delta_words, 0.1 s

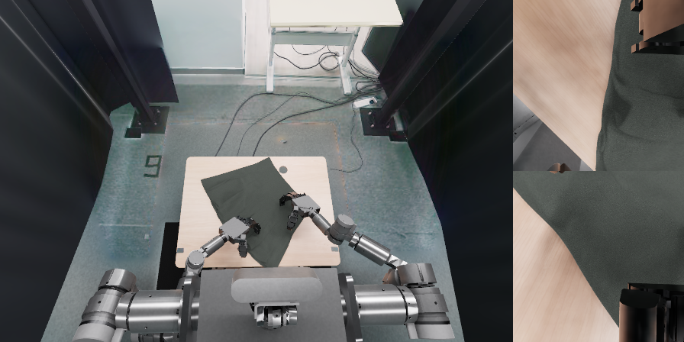R 196 1270 349, -35 84 -42, -10 -48 -87, 124, tips -61 -28 152, -102 -168 146, -88 -203 138, -6 -90 64. L -25 1270 220, 18 79 -58, 25 54 80, 124, tips -62 50 146, -92 188 127, -71 215 121, -11 105 33. Camera 1332, 2 91 42, 100 -2 0

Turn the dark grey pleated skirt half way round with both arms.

R right 1 down 2 near 14 ccw 1t500500500i500500500m500500500r500500500 L left 12 down 1 away 6 ccw 1 open 1t500500500i500500500m500500500r500500499
